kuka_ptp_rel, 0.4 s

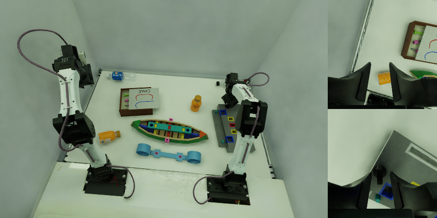R joints -2 124 100 -46 25 49, 479 -368 64, 30 -43 -85, -82 -57 0, 40. L joints 20 98 111 -68 0 0, 375 443 276, 53 19 -83, 34 -94 0, 39. Camera -195 21 944, 56 2 -83, 7 -100 2

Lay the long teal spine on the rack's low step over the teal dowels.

R: PTP_REL {A1 0.54, A2 -1.69, A3 5.84, A4 -7.97, A5 -0.59, A6 -1.30}
R: GRIP(40.1)
L: GRIP(40.0)
